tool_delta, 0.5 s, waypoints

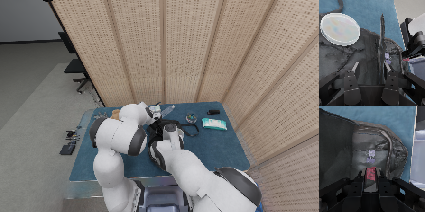R 42 966 360, 0 100 -4, 2 -4 -100, 16. L -4 955 488, 53 75 -38, -6 -42 -91, 44. Camera 1091, -3 77 64, 100 3 0

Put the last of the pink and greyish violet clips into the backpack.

R483500555504500500484 L500500500500500500501
